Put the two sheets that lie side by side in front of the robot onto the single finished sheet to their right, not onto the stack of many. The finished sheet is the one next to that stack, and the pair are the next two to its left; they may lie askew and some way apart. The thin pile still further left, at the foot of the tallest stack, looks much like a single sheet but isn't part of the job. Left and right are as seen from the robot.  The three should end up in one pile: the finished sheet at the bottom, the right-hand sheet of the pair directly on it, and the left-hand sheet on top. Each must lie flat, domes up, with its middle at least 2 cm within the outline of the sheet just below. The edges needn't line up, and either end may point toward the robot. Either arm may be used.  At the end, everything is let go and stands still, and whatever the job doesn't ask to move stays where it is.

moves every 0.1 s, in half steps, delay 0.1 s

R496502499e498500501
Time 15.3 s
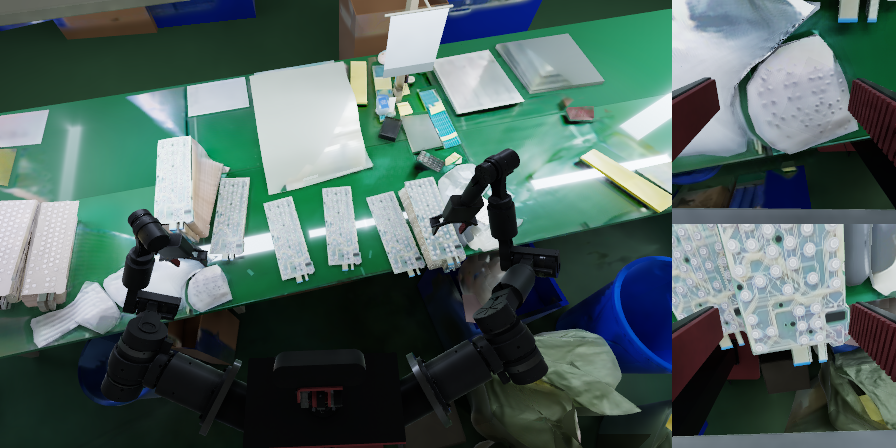C564 R602793384498600501600502507087e641761346 L382803355501600503600499503088e357777313

R484508498494498500500e488500505
R470514496488498499500e472498513
R456520495484496498500e458498520
R444524491480494497500e446496523
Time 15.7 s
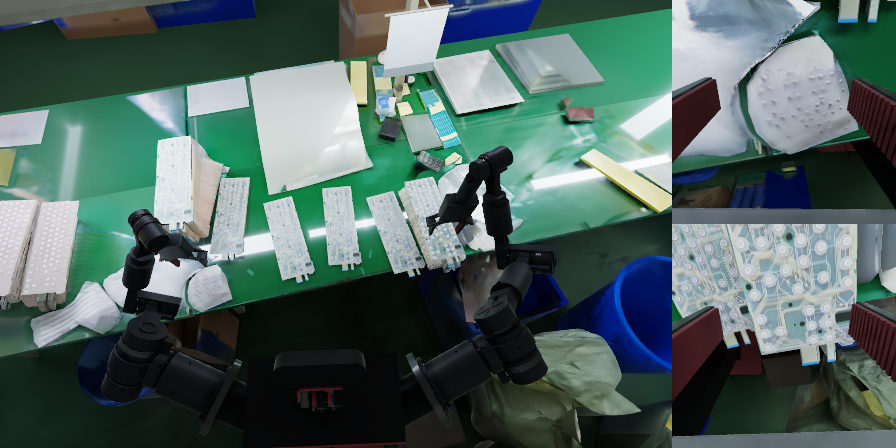C564 R596796383499600492600501508087e634760349 L382803355501600503600499503087e357777313

R437526489479494492500e437492527
R435526487479492486500e428484529
R436524483478490480500e421478531
R442520485482490475500e416470529
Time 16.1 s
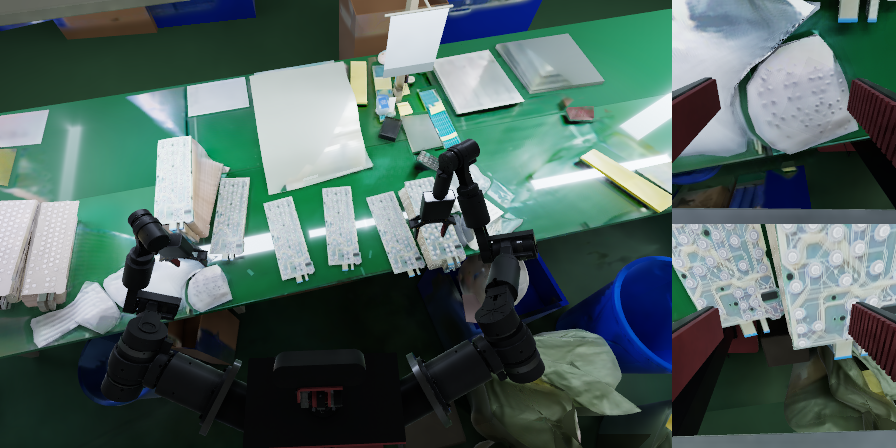C564 R585801381509597479599493512087e622757353 L382803355501600503600499503087e357777313

R454512488485488469500e414464527
R465504493491488464500e415458523
R478494498496488460500e418452520
R490484506501488459500e421448516
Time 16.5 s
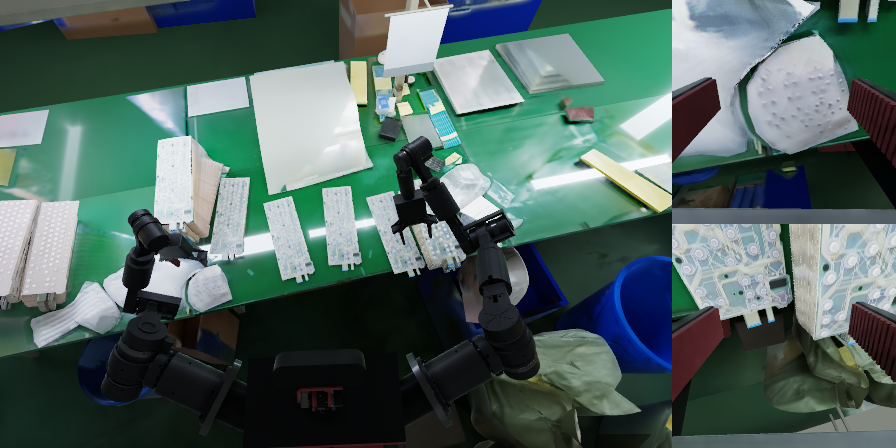C564 R578802379535590474593470519087e605749358 L382803355501600503600499503087e357777313

R502474515507490458500e429448510
R508468523511492459500e436450508
R510464523512494464500e445454504
R510462523512496470500e458460501
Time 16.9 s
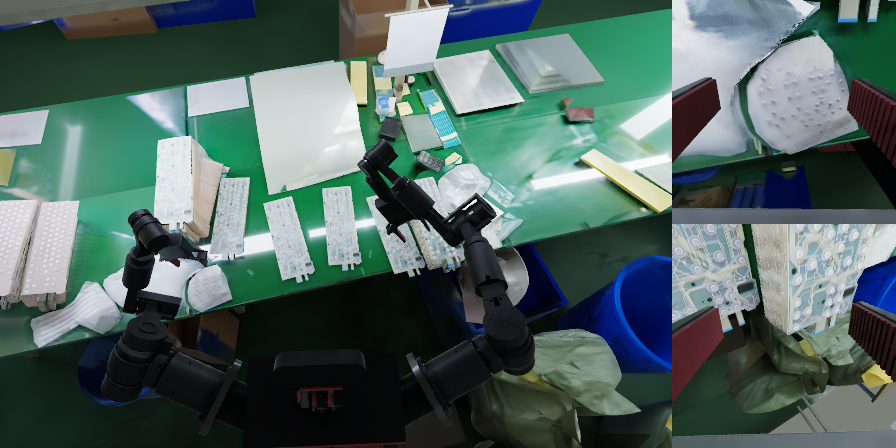C564 R580795383560578481580443520087e593739360 L382803355501600503600499503087e357777313

R509468519510496478500e471470501
R507482512507498487500e485484500
R503494505e496494501
hold
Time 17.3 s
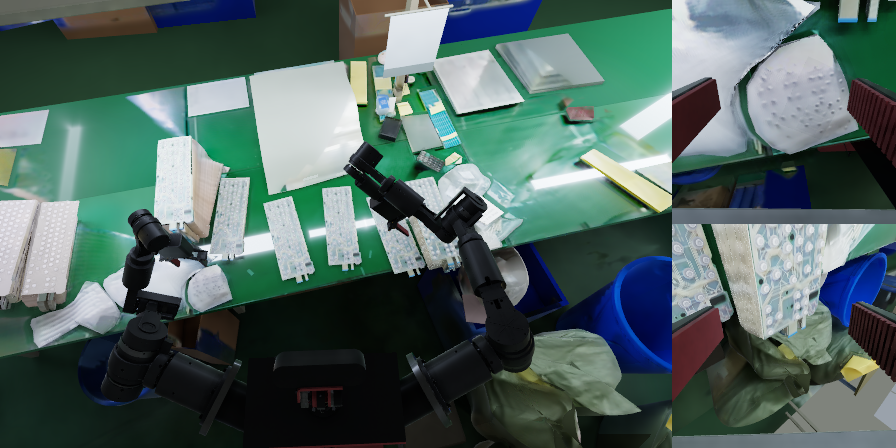C564 R581791386568572486573434517087e588734360 L382803355501600503600499503087e357777313

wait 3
R502504501e500502500
R502506501502494494500e499504498
R504508501507490489500e493508496
R505510503510486484500e491512494
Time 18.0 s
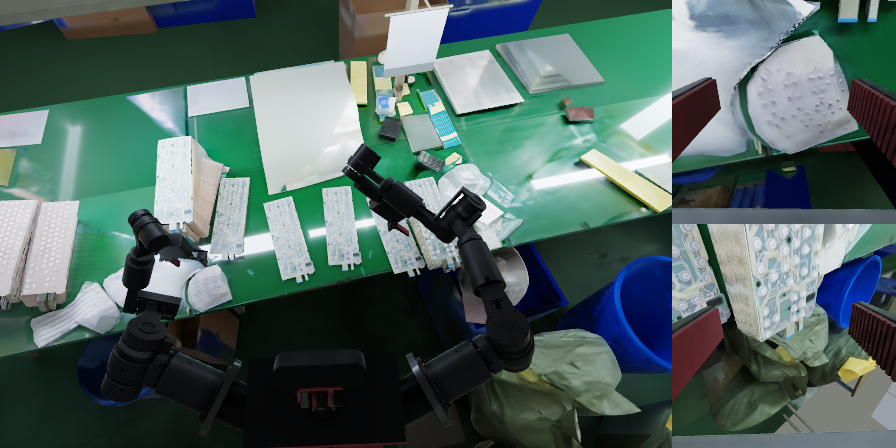C564 R582792386572569492569430518087e586735360 L382803355501600503600499503087e357777313

R507510506514482479500e486516492
R504512507517476475500e482520489
R499512510519470474500e483522487
R493512511522466473500e479522486
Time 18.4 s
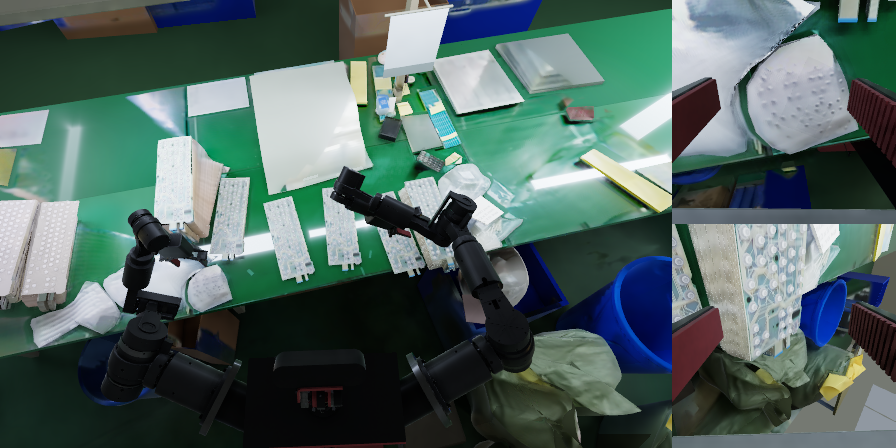C564 R582794388583555514552417519087e583739357 L382803355501600503600499503087e357777313

R487512511524460471500e477524484
R477510510526454472500e475524483
R467510508528450474500e476524481
R457510505525446476500e476524481
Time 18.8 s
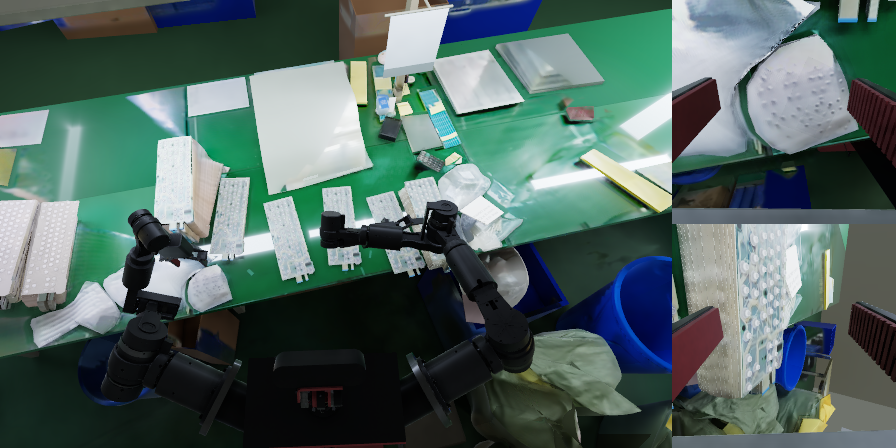C564 R578795390582535545532406514087e579743355 L382803355501600503600499503087e357777313

R446510500524442479500e474524481
R438510494524438481500e474522481
R430512483521434483500e473520478
R424516474518432486500e473518478
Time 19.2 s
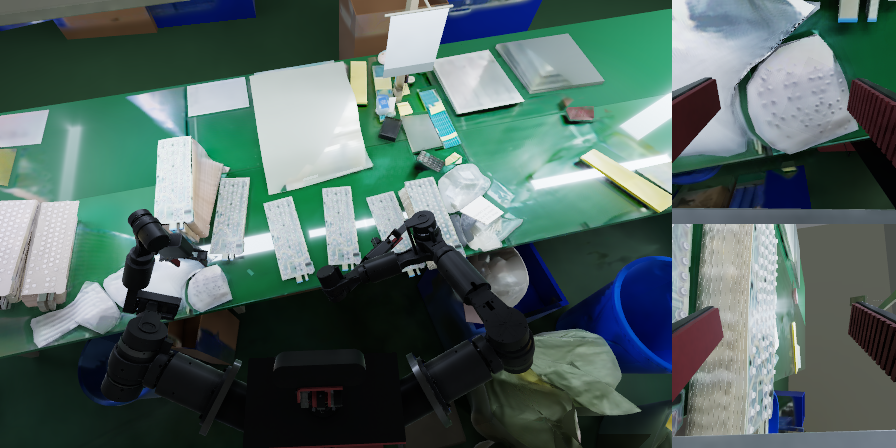C564 R566797390558514580514401507087e574747351 L382803355501600503600499503087e357777313

R420520464513432489500e473516478
R421522456510432492500e472514480
R423522447506432493500e472512480
R429524440502434492500e472510480
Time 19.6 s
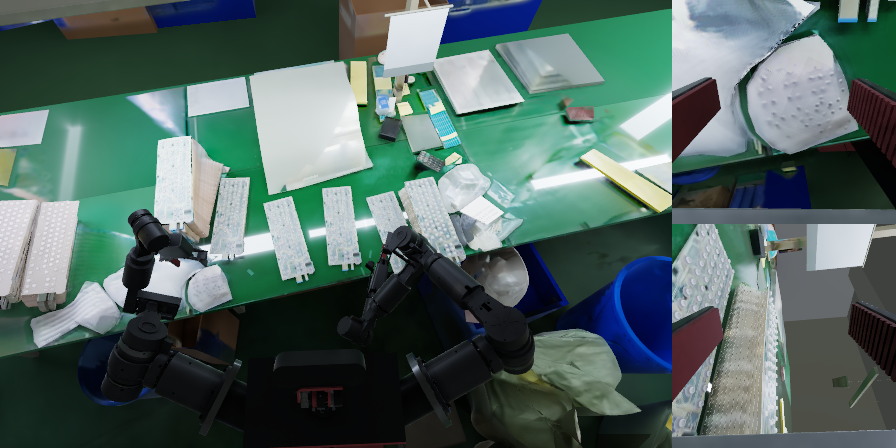C564 R548801380508503600506400503087e568751346 L382803355501600503600499503087e357777313

R436524436500438494500e470510480
R443524433498442493500e470508480
R452524431495446495500e472508480
R462522434495450495500e474506481
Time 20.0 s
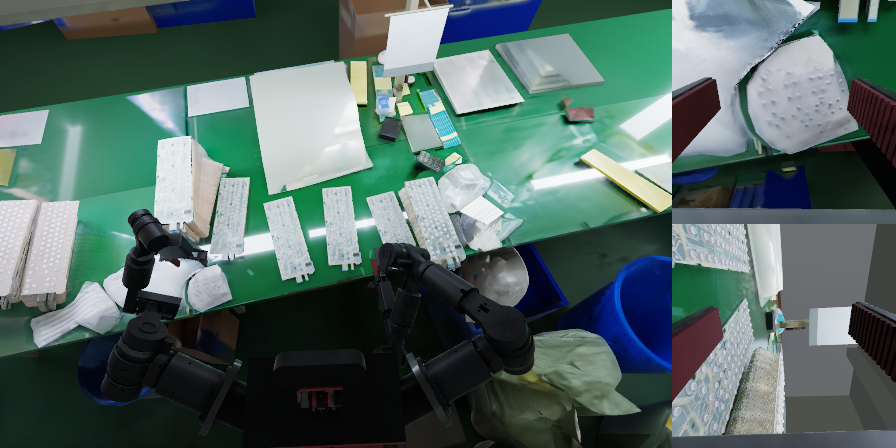C564 R538806368473505596501400505087e563752343 L382803355501600503600499503087e357777313

R471520438493456494500e475504483
R478518444493462494500e479502484
R483514454493468494500e481502487
R487512461495476495500e484500490
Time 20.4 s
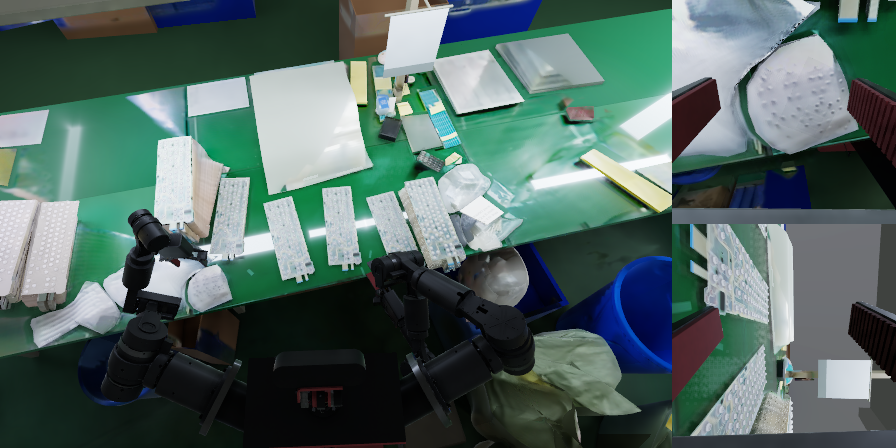C564 R533809357448511585495401510087e559753340 L382803355501600503600499503087e357777313

R491508471497482497500e490502491
R496506482497490497500e495500497
R500502494e498500499
hold
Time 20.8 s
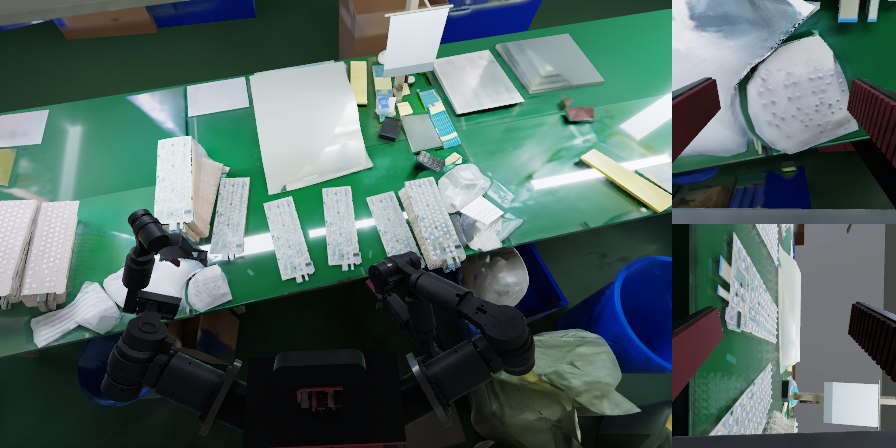C564 R532810353441514580492401511087e557753339 L382803355501600503600499503087e357777313

hold
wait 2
R497506512498500499492
R492510521495500497492
R493510527493500494487e533470540
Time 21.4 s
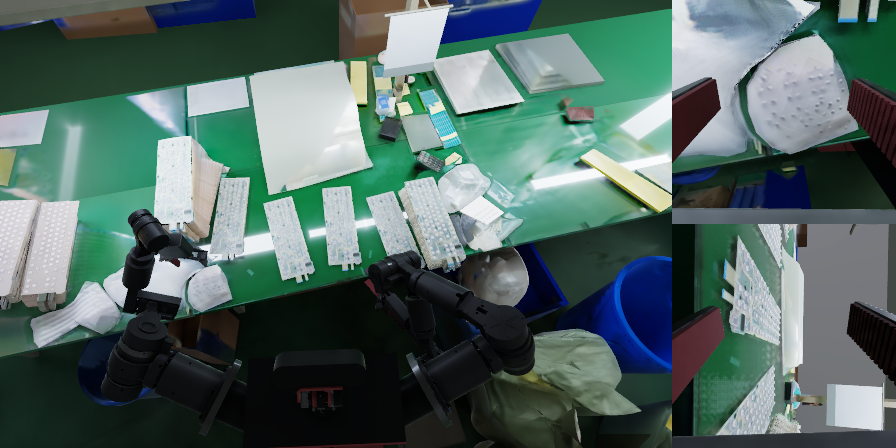C564 R531812355441516579491401513079e558751341 L382803355501600503600499503087e357777313

R493508527493500496493e542472544
R497508528492502498489
R495508528495500497492
R493508527495500495484
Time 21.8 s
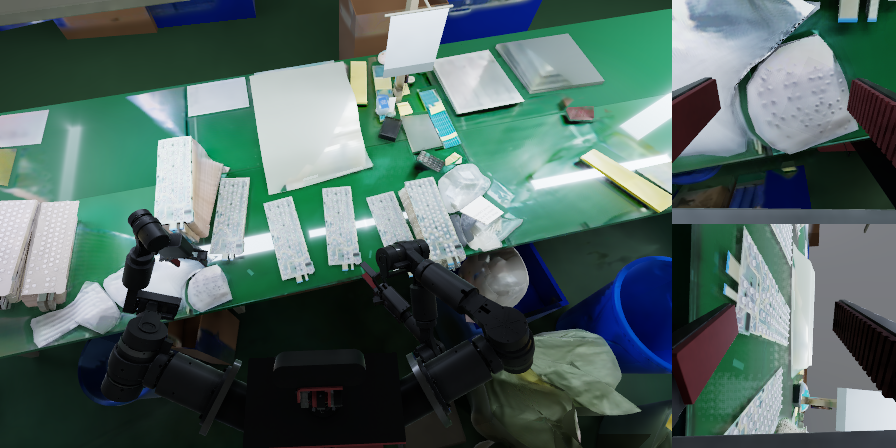C564 R529814360441522578488402518064e564744347 L382803355501600503600499503087e357777313

R492508529493500494487e535466532
R492508529493500494491e539466533
R496508530495502497500
R495508528495502497487
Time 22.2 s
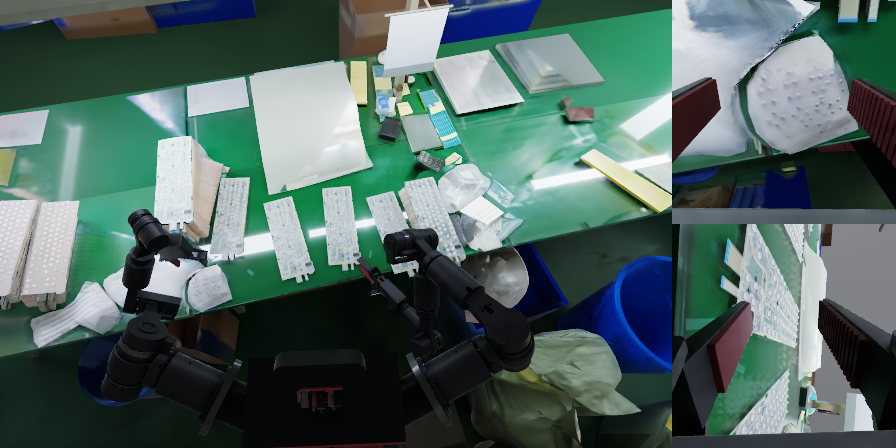C564 R528816365442528577484404523050e568737352 L382803355501600503600499503087e357777313

R495510528493500496492
R492508529493500494491
R493508527495500495500
R493508527495500497492
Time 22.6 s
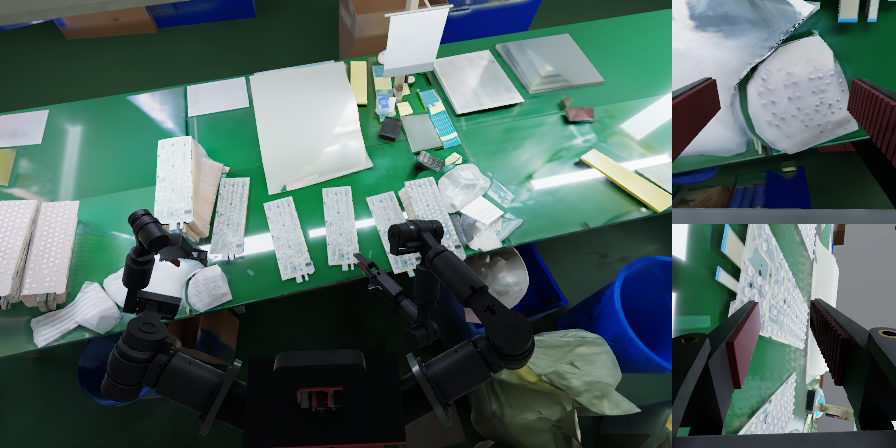C564 R526818370443533575480406527038e570729355 L382803355501600503600499503087e357777313

R493508527493502494492
R491508527495502495491
R489506526495500497500
R489508526
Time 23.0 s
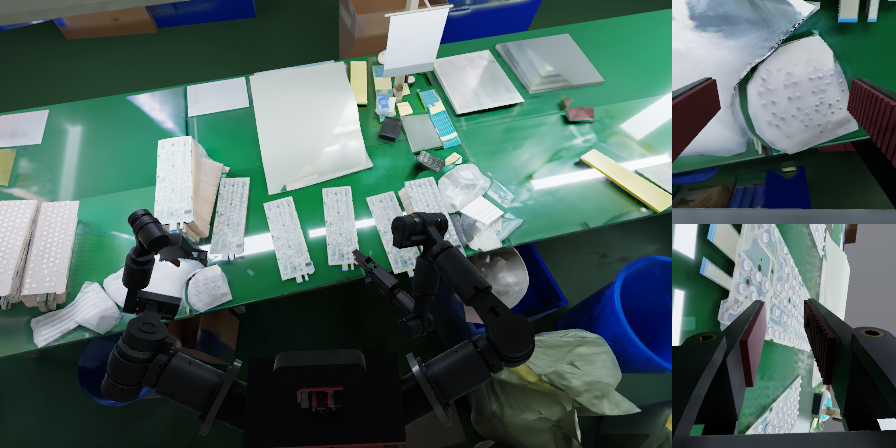C564 R524821375444539573477408532026e571722356 L382803355501600503600499503087e357777313

R487506526499500498500
R486508523497500497500e486474496
R483508525e485472494
R490512516
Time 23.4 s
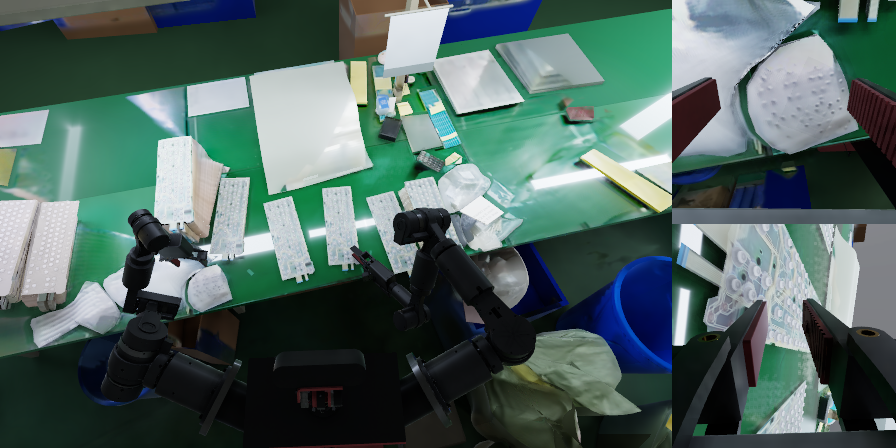C564 R521822380445541573476409533026e571719357 L382803355501600503600499503087e357777313

R497516503
R502518499
R501516496
R504512485
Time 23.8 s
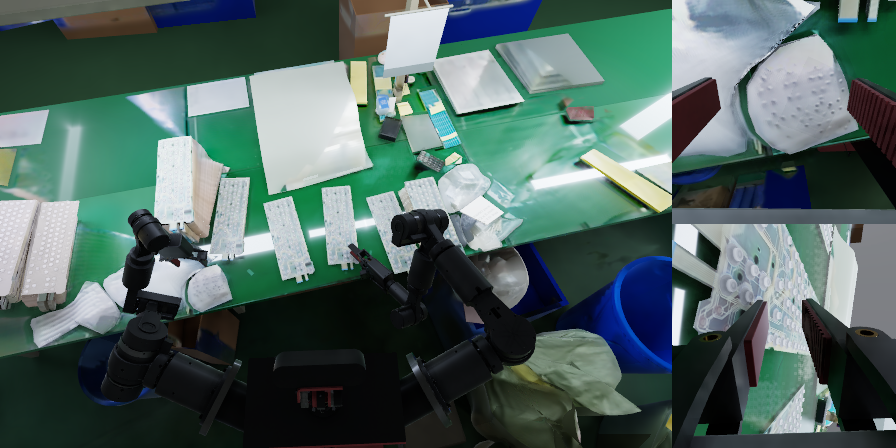C564 R520823382445539574477408531025e570720356 L382803355501600503600499503087e357777313

R507508473
R509508467
R508508469
R508508469
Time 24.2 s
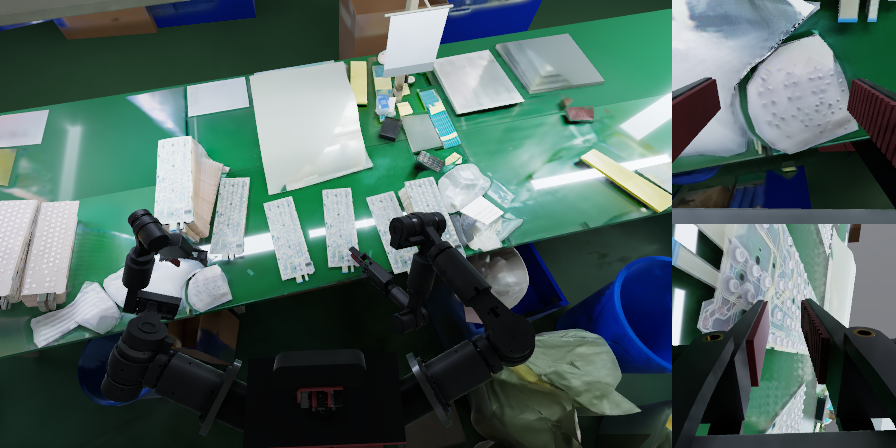C564 R522823377445539574477408531024e569723355 L382803355501600503600499503087e357777313

R509508467
R509508465
R508508469
R508508471
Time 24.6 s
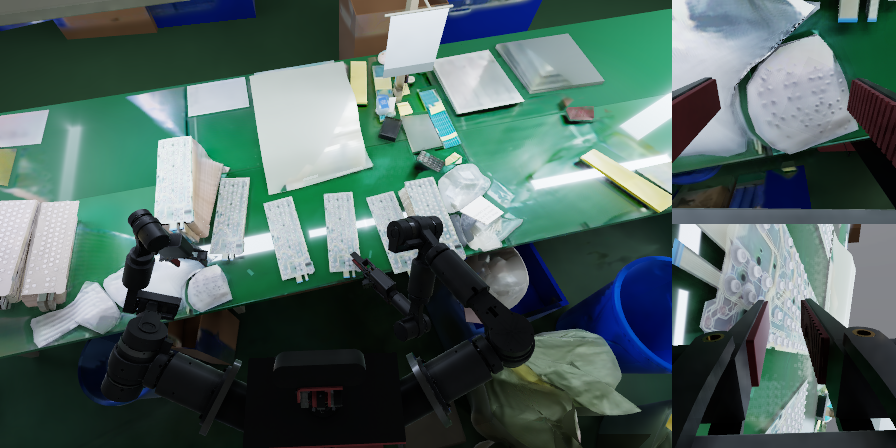C564 R523823372445539574477408531024e568727354 L382803355501600503600499503087e357777313

R508508469
R509508467501500502500
R507508467507500506500
R509508465510500509500e510576484
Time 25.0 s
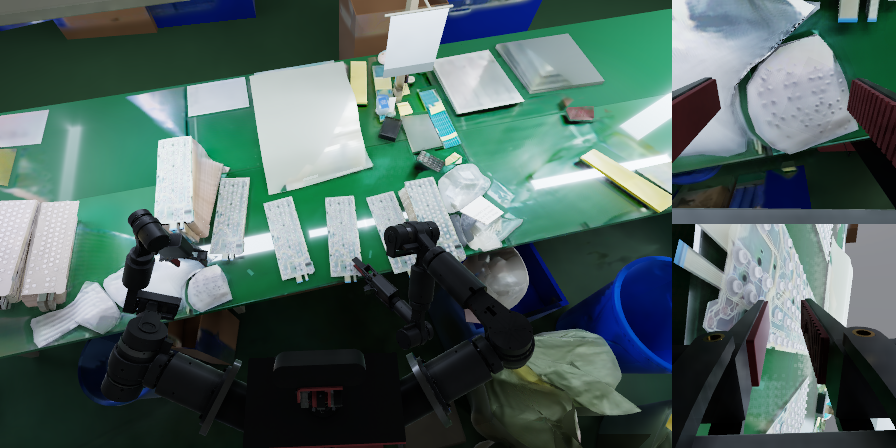C564 R525823367444535575479406528024e567734352 L382803355501600503600499503087e357777313

R509510467509500506500e518570488
R510510470506500508500
R510508470508500508500
R509510465511500507500
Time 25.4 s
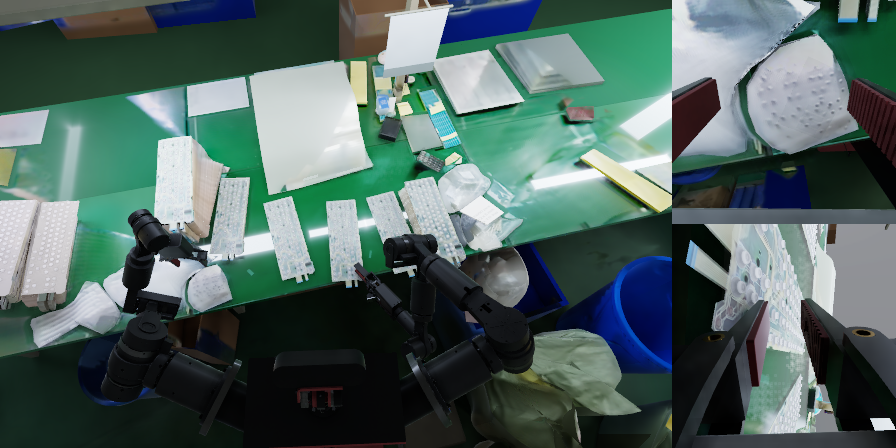C564 R526823361443525578485403521024e569747349 L382803355501600503600499503087e357777313

R508510469509500506500e524560481
R503498480505498505500e532534498
R504488491
R509488488501500502500
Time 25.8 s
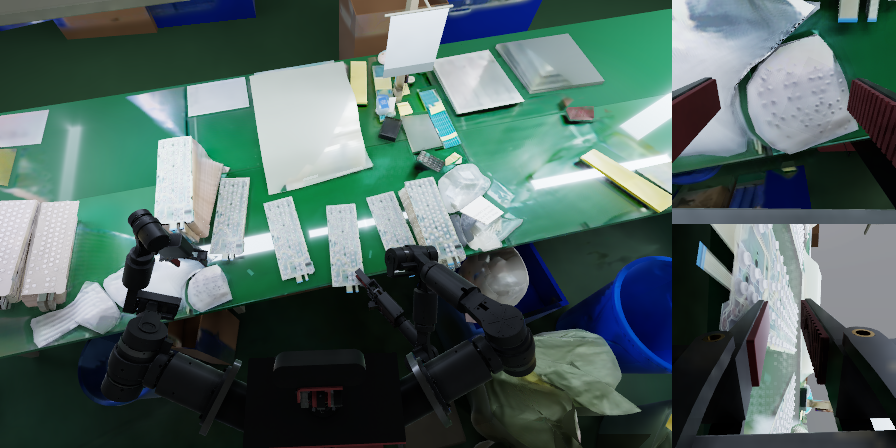C564 R527823356441520578489402517024e571756346 L382803355501600503600499503087e357777313

R513490481505500503500
R516498477505500503500e524538488
R515500475505500503500e532542488
R519502476505502505500
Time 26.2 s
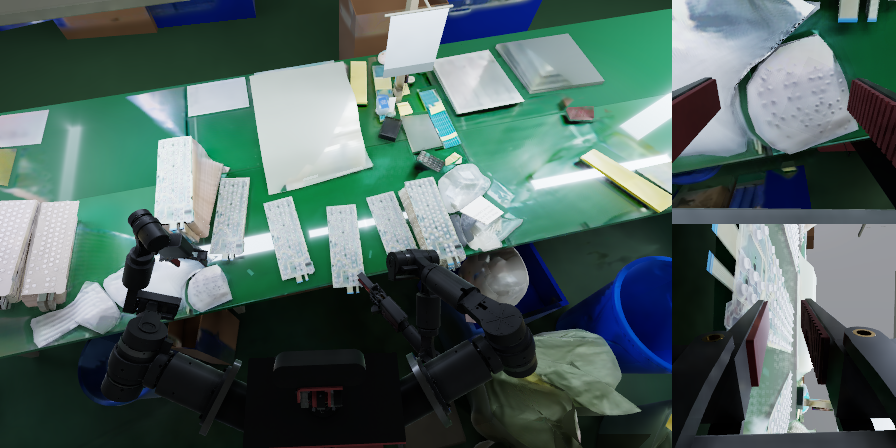C564 R530822352440516579491401513024e573761343 L382803355501600503600499503087e357777313

R515504475505502505500
R513504473505500503500
R512502476505500503500e535536486
R514502477505500503500e547536488
